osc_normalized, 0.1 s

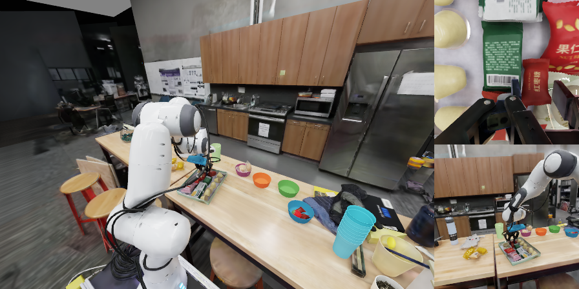R 541 221 51, -1 0 -100, -12 99 0, 38. Camera -127 -335 701, 75 49 -44, 52 -85 -5

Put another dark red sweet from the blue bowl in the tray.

[-0.002, -0.001, 0.027, 0.000, 0.000, 0.000, 0.13]
